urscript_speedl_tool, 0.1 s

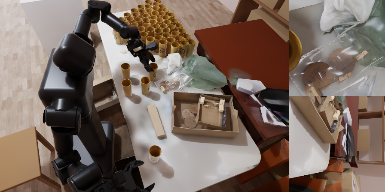R 36 915 230, 86 26 44, 45 0 -89, 94. L 78 1035 973, 57 82 -7, -12 0 -99, 94. Camera 1154, 1 82 58, 100 -1 0

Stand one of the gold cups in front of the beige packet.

speedl(in_tool([0.000, 0.000, 0.000, 0.00, 0.00, 0.00]), a=5) # right
rq_move(0) # right
speedl(in_tool([0.000, 0.000, 0.000, 0.00, 0.00, 0.00]), a=5) # left
rq_move(107) # left
